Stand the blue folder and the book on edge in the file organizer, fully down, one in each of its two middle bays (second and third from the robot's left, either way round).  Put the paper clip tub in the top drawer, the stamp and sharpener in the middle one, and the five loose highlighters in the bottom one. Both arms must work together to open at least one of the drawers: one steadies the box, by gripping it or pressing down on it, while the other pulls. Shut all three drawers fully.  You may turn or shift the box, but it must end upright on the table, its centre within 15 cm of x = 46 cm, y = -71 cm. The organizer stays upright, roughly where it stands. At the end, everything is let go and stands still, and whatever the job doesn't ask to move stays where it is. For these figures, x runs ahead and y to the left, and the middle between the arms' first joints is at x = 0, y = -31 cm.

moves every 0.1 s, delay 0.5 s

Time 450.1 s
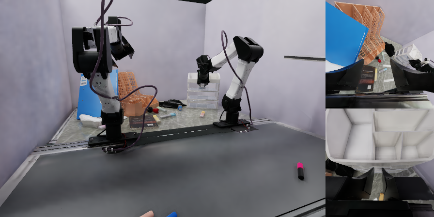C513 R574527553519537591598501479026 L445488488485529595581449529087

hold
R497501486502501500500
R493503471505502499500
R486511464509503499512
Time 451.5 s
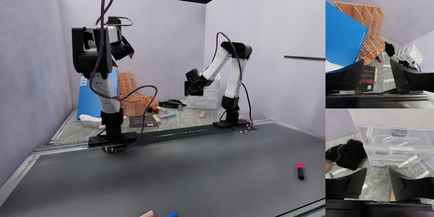C513 R556546545518524596598498482080 L445488488485529595581449529087

R498496498
R499500497
R499501496
R500501497
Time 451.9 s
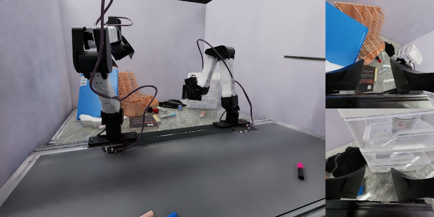C513 R557549553525512596596507474086 L445488488485529595581449529087

R500501497
R501501497
R501501497
R502501498
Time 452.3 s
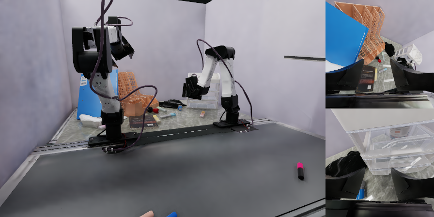C513 R557547554525510596596510474086 L445488488485529595581449529087

R502501498
R503500499
R503499499
R502499499
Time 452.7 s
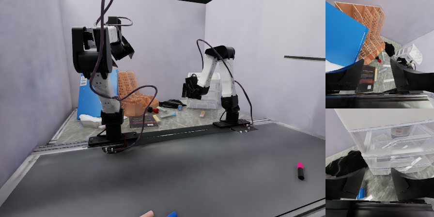C513 R556547553525510596596509474086 L445488488485529595581449529087

R502499499
hold
hold
hold
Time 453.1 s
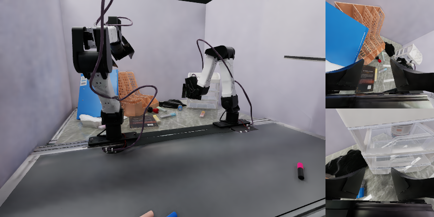C513 R556548553525511596596508474086 L445488488485529595581449529087

hold
hold
R501502501
R502502504
